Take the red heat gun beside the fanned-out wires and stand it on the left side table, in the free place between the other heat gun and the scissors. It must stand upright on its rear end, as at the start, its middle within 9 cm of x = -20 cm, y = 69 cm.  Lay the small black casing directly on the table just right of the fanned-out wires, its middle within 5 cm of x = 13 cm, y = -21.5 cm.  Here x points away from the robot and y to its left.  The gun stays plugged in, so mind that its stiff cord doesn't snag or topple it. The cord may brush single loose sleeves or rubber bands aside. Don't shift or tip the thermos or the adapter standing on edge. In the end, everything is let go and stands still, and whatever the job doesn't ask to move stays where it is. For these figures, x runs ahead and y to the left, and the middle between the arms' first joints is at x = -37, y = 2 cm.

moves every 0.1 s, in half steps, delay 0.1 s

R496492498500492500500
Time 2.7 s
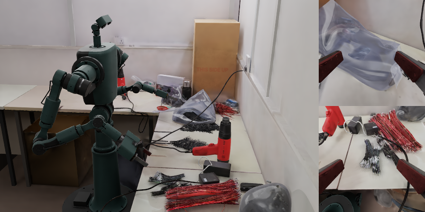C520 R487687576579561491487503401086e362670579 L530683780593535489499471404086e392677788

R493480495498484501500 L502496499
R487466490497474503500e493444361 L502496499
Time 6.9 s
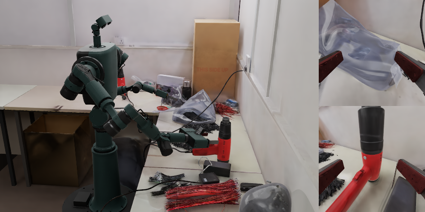C520 R570678614589519541541501409086e470617541 L530683780593535489499471404086e392677788

R562522535
R557516531
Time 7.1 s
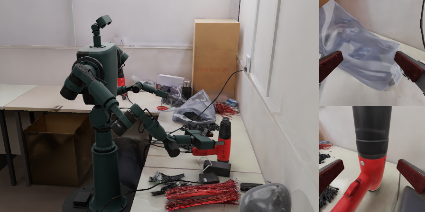C520 R575680617590518541541500409086e474619547 L530683780593535489499471404086e392677788

R545508523e535490559
R530506517e532480552
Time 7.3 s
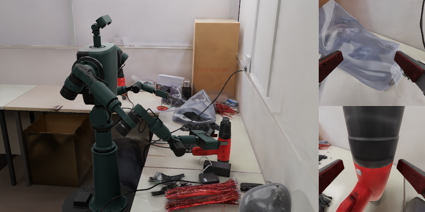C520 R582683620589519541542501409086e478619554 L530683780593535489499471404086e392677788

R513502513
R505498503
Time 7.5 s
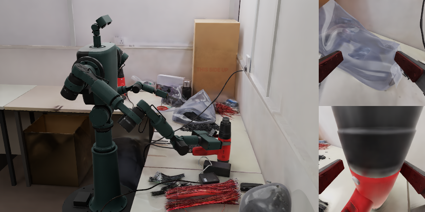C520 R584682622589518541542500409086e480618557 L530683780593535489499471404086e392677788

hold
hold
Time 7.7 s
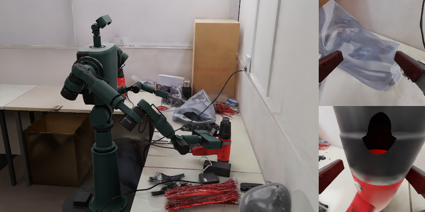C520 R584682622589518541542500409086e480618558 L530683780593535489499471404086e392677788

hold
R501498492500500500460
R502500483500500500460
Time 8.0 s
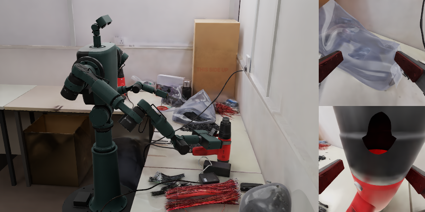C520 R584682622589518541542500409079e480618558 L530683780593535489499471404086e392677788

R501500489500500500460
R500500497499500498460e505494506
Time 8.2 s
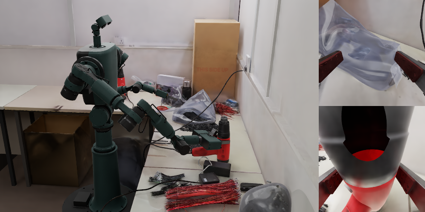C520 R584682621589517541542501409064e480618557 L530683780593535489499471404086e392677788

R500500500499500498460e504494507
R502500499499500498460
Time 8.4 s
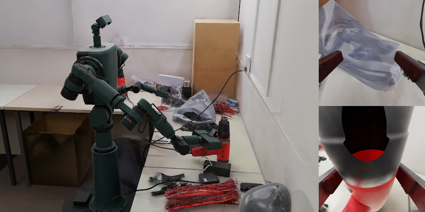C520 R584682621589517541542501409064e480617558 L530683780593535489499471404086e392677788

hold
hold
